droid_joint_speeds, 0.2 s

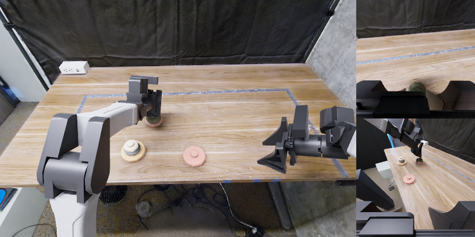R joints -17 87 56 -38 -59 -65, 327 -223 121, 44 76 -48, 87 -50 0, 74. L joints -10 127 92 1 0 0, 581 147 70, 82 -14 -56, -17 -98 -1, 55. Camera 15 49 626, 68 -2 -73, -4 -100 -1

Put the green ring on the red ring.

[0.00, 0.00, 0.00, 0.00, 0.00, 0.00, 0.00, 0.00, 0.05, -0.03, 0.07, 0.00, 0.00, 0.26]
